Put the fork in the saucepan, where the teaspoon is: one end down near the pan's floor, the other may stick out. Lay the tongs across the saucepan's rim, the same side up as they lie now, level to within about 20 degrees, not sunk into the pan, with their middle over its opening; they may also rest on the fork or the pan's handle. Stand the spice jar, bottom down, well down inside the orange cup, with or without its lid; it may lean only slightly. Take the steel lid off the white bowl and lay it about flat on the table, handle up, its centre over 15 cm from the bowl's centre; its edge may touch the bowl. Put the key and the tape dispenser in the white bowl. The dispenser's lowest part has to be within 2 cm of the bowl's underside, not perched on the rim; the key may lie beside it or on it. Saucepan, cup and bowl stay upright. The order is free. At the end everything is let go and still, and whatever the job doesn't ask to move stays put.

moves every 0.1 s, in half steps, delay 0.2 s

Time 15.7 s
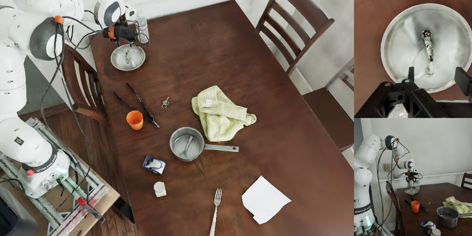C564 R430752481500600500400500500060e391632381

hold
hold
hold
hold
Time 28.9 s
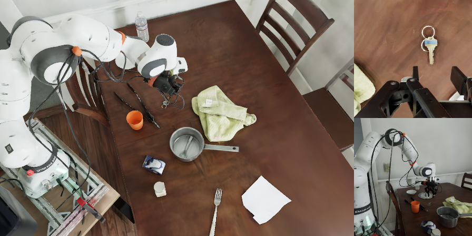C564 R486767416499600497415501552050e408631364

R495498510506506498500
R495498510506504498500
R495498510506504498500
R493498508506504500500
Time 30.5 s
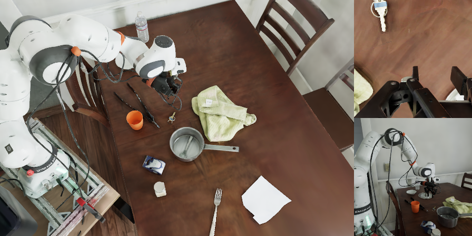C564 R486767417500600500417500555050e408630363

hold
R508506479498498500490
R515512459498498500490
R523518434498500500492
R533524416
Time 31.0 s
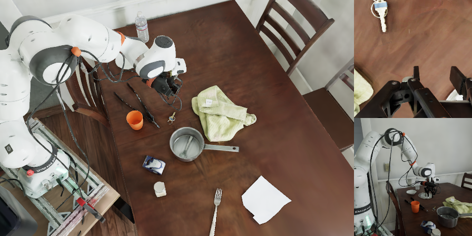C564 R486767417499600500417499555044e408630363

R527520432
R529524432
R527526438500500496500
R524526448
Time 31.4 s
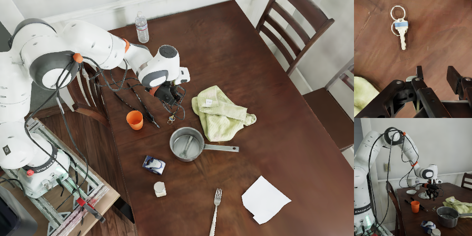C564 R489769406498600499417499556040e411630360

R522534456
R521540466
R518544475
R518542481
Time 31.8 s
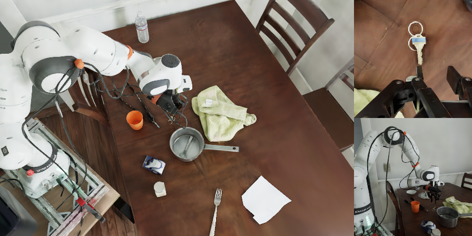C564 R491772397499600500417499556040e412630357

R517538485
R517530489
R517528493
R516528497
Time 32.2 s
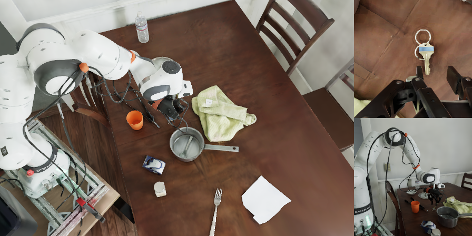C564 R492776394499600500417499556040e414632357

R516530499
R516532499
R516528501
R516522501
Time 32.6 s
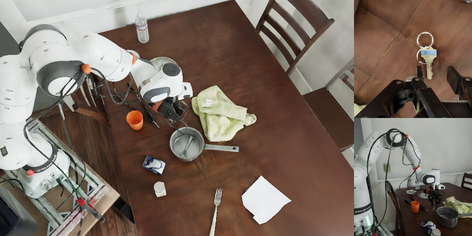C564 R492779394499600500417499556040e415633357

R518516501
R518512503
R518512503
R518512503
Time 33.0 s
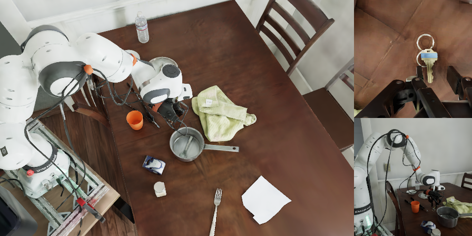C564 R492780393499600500417499556040e416634358

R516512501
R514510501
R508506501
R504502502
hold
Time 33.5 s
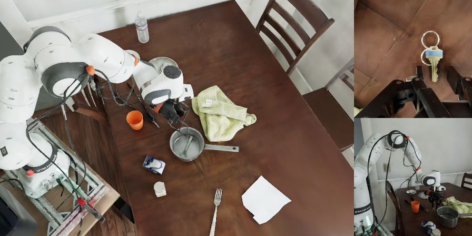C564 R494782393500600500417500556040e417635358

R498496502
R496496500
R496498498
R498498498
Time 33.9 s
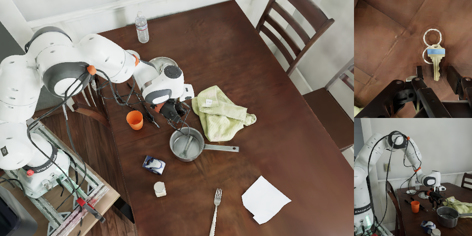C564 R494782394500600500417500555040e417636359

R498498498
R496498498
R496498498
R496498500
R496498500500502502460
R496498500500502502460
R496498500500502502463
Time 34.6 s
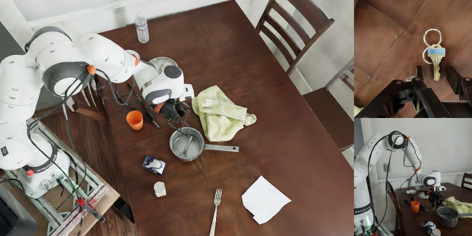C564 R494782394500600500417500556038e417636359

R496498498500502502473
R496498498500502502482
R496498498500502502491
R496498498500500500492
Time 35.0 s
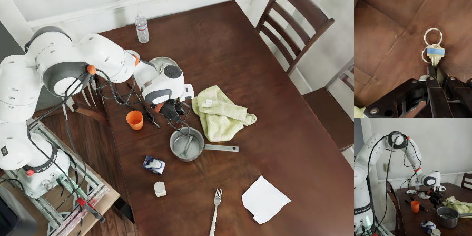C564 R494782394500600500417500556009e417636359

R496498498500500500492
R498498498
R498498498
R498498498
R498498498
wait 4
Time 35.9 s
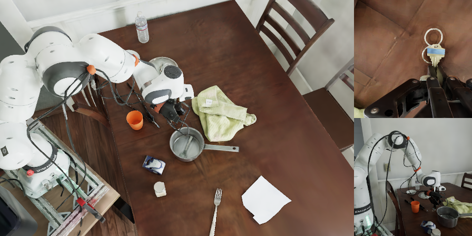C564 R494782394500600500417500556008e417636359

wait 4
R500484502
R500468502
R487436517
R474408530500496502492
R442414568500490502492
R416430600498484500492
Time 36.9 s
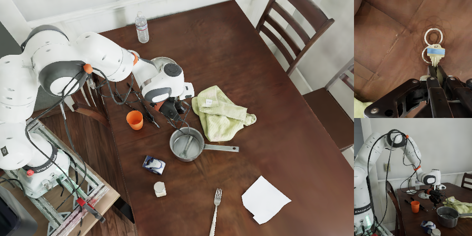C564 R494777394500600500417500556008e415633358

R394458622498476498492
R385480631496472498492
R385492629496468500492
R394494624496468498492
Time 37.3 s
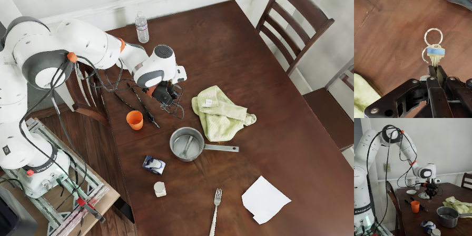C564 R483766410499600501413499549008e407627359

R400492623496466498492
R404490621496464498492
R406488625498464498492
R410488629498464498492
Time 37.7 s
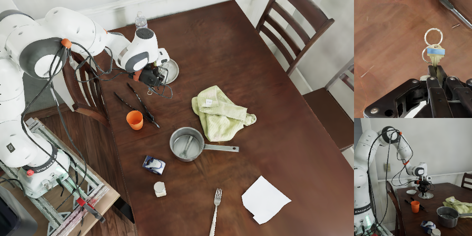C564 R465765430499600501405499533008e401626365

R411488633498464498492
R413492638498464498492
R415498642498466498492
R414504644496468498492
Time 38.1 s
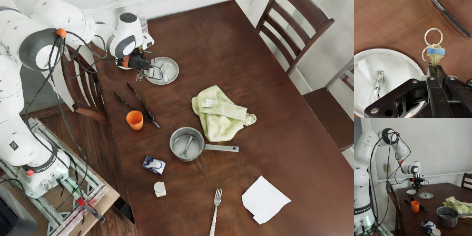C564 R448762449499600501401499514008e396626370

R421512640496472498492
R425516639498476498492
R443532618498482498492
R456544601498486498492
